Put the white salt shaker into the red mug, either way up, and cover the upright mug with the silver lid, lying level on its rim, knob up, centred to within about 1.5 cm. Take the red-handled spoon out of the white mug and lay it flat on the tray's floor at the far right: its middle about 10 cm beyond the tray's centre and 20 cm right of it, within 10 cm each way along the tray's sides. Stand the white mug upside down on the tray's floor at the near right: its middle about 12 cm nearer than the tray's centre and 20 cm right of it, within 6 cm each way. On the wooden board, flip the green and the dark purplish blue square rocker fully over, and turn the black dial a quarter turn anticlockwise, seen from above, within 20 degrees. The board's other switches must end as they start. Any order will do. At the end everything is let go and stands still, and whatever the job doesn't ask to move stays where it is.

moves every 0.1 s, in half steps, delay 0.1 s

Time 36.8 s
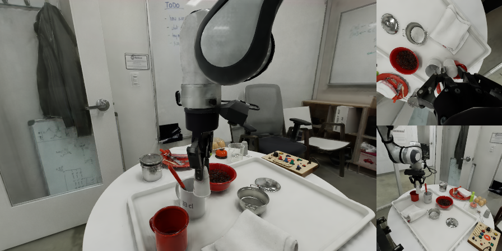C515 R505558342501600501464501407037e579417295

R425520472497490503490
R433526478498492501490
R443530484498492501490
R450532488498494501490
R457532490499494502490
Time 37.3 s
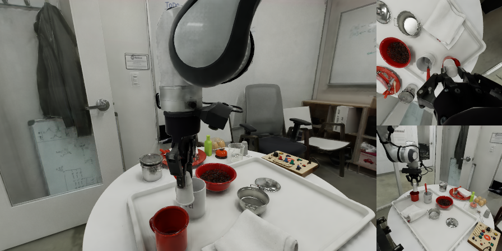C515 R495559337501600501469501405037e575420294

R462530492
R467526493
R467524495
R467524495499496502490
R469524493
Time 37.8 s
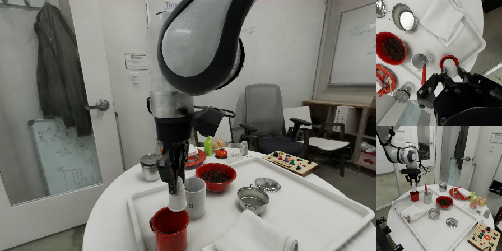C515 R491561335501600501470501404037e572423294

R473522493
R478520496
R483518499
R485518500
R487516500
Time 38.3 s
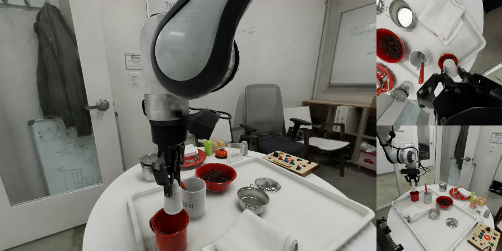C515 R489562334501600501472501404037e571424294

R487516500
R487516500
R490512501
R494506502
hold
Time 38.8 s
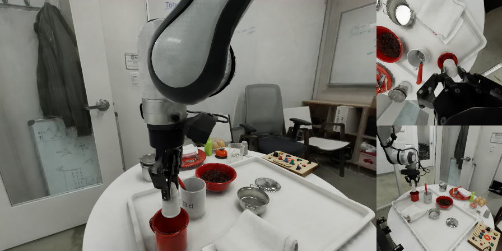C515 R487564334501600501472501404037e570426295

hold
R502496501
R502496499
R501498498
R501498498
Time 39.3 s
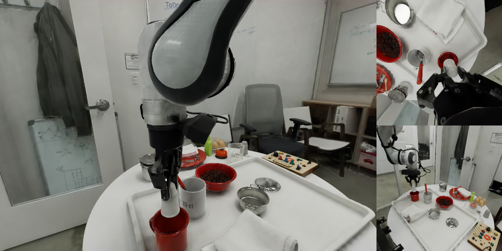C515 R487565334500600500472500404037e570427296

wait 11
R501528502
R499556502
R497582505
R494598508
R490602509
R484592511
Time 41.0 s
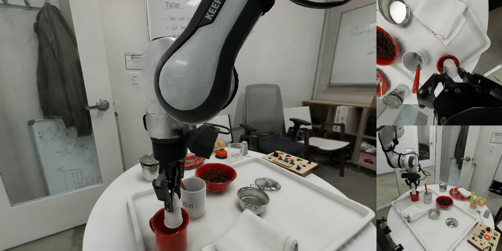C515 R489573333501600499473500404037e568430297

R481576512
R479554515
R479544515
R482540516
R483538513
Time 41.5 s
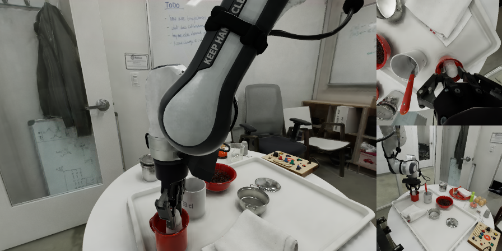C515 R489583333501600499473499404037e565437300

R485540513
R485538513
R485538513
R485538513
R485536513
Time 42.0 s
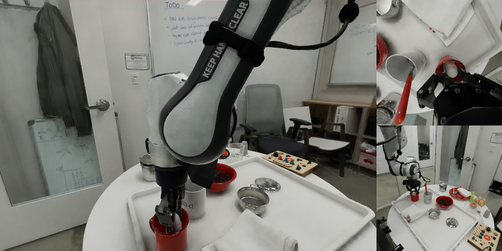C515 R489586333500600499473499404037e564440300

R485530513
R485526513
R485522513
R487518512
R487518512
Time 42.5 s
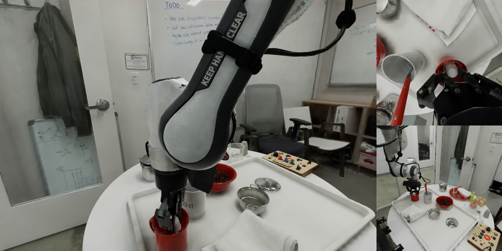C515 R488588333500600499473499404037e563442300

R489518512
R488518510
R491514505
R495508504
hold
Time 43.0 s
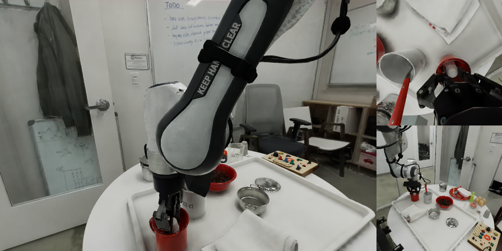C515 R487590334500600500472500404037e562444300

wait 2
R504500499
R504500499
R504500499
R504500499
R504500499
R504500499
R504500499
R504500499
R504500499
R504500499
R504500499
R504500499
R504500499
R504498499498500499514
R504496499498500499506
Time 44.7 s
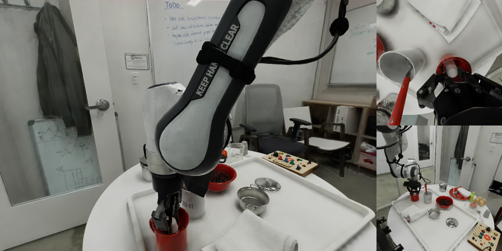C515 R486590335500600501472501404037e562444300

R504478499498500499506
R501458498
R499424498500496506500
R499392498502492514500
R507374510502488529500
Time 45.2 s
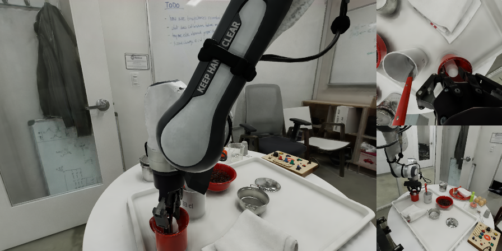C515 R486588336499600501471501404043e564442301

R519368523506482540500
R537382539505478546500
R548396550507476550500
R553412557507476550500
R549424560509476550500
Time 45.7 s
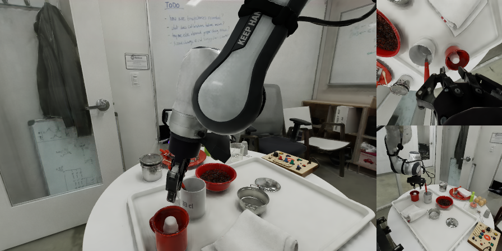C515 R489570344474597503479497402043e578430307

R536440544507480538500
R525448541508482533500
R510456535507484531500
R501462533507484531500
R500468534507486529500
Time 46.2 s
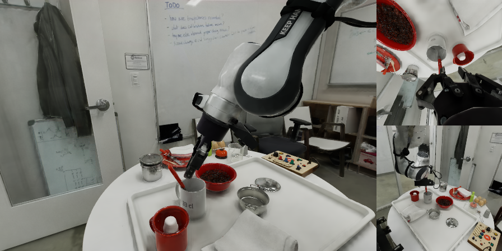C515 R497562354454589502489497401043e598430318

R497476524506490521500
R490484524506490519500
R485488521506490519500
R482488522506490519500
R483488528506492519500
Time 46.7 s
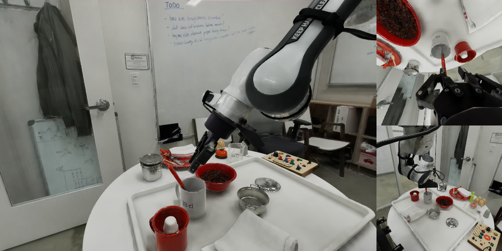C515 R499560357445583501494497400043e609435324

R483490534507494517500
R484490536507494517500
R481488535507494517500
R481488529506494513500
R484488524505496511500
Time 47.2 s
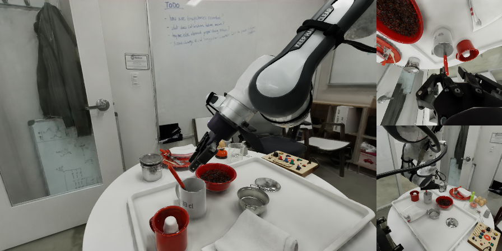C515 R499561360439579500496497400043e615440328

R485488519507496508500
R484486517506496507500
R486484517506496505500
R486484517506498505500
R492488515505498503500
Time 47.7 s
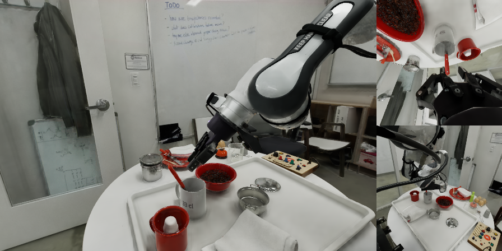C515 R498560361437578500497498400043e616443329

R497494509
R499498504
hold
hold
hold
